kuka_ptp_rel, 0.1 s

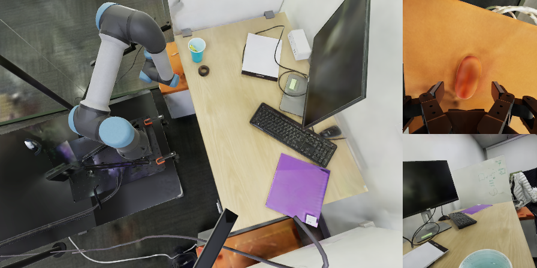R joints -130 -22 108 -190 -101 -142, 305 499 -181, 30 6 -95, -19 98 0, 69. Camera 235 -334 1093, 9 26 -96, 94 -33 0

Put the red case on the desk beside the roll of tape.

PTP_REL {A1 -0.05, A2 0.66, A3 -0.62, A4 0.02, A5 -0.05, A6 -0.23}
GRIP(65.6)
